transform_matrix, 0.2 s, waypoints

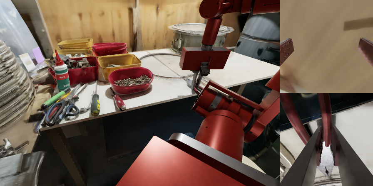R 179 -596 22, 3 -4 -100, 79 61 0, 10. L 312 479 94, -1 -2 -100, 1 100 -2, 94. Base. Head -54 34. Camera 82 -46 329, 48 -67 -56, -81 -58 0
right matrix: -0.608 0.793 0.030 0.179 0.792 0.609 -0.037 -0.596 -0.048 0.001 -0.999 0.022; gripper: 0.010
left matrix: -1.000 0.011 -0.008 0.312 0.011 1.000 -0.020 0.479 0.008 -0.020 -1.000 0.094; gripper: 0.094
base: 0.000 0.000 0.000
head: -0.950 0.599

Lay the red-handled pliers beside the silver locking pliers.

right matrix: -0.606 0.795 0.029 0.181 0.794 0.607 -0.036 -0.598 -0.046 0.001 -0.999 0.019; gripper: 0.000
left matrix: -1.000 0.010 -0.006 0.313 0.010 1.000 -0.022 0.478 0.006 -0.022 -1.000 0.095
head: -0.948 0.598
